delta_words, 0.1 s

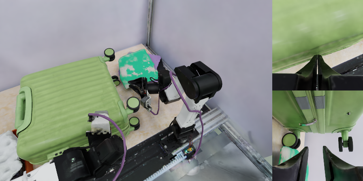R -29 617 500, -100 9 0, -9 -99 7, 28. L -127 572 207, -10 53 84, 100 4 9, 0. Camera 753, 0 80 60, 100 0 0

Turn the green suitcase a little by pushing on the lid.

R left 11 down 3 away 25 tipaway 3 open 1 L left 9 up 16 away 50 tipaway 3 ccw 2 tipright 1
